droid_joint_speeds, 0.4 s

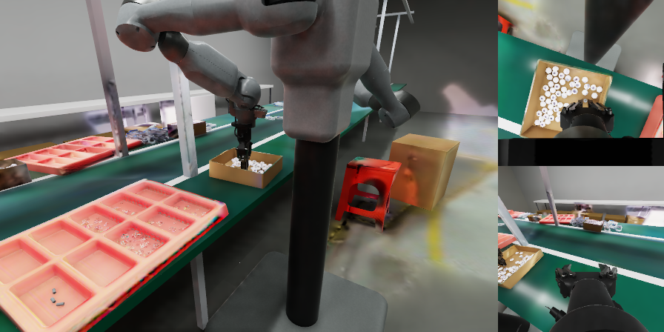R joints 84 -75 -86 116 4 -30 -78, 297 -453 160, 76 30 -58, 36 -93 -1, 89. L joints 155 72 -83 -118 5 33 55, 239 26 21, 0 0 -100, -35 94 0, 17. Camera -252 745 379, 51 -78 -36, -84 -55 -1

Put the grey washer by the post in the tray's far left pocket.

[0.00, 0.00, 0.00, 0.00, 0.00, 0.00, 0.00, 0.00, -0.03, 0.00, -0.01, -0.02, -0.03, 0.00, 0.00, 1.00]
